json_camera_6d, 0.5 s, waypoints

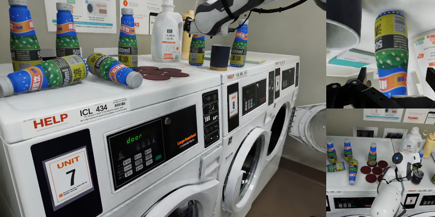R 162 -316 957, 1 28 96, -100 -7 3, 85. Camera 145, 5 -94 -33
{"arm": {"position": [0.162, -0.316, 0.957], "rotation": [-0.073, 0.956, -0.283, -0.997, -0.066, 0.032], "gripper": 0.085}}

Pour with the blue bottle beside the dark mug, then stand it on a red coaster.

{"arm": {"position": [0.162, -0.318, 1.024], "rotation": [-0.070, 0.960, -0.270, -0.997, -0.062, 0.037], "gripper": 0.085}}
